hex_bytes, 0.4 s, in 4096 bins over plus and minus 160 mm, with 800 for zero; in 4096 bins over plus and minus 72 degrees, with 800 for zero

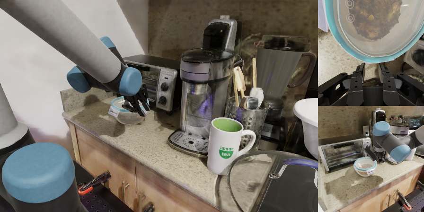R -55 332 715, 46 87 17, 48 -40 78, 27. Camera 415, 1 40 92, 100 -1 0

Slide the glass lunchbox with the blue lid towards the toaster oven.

6908C94C4801809800013
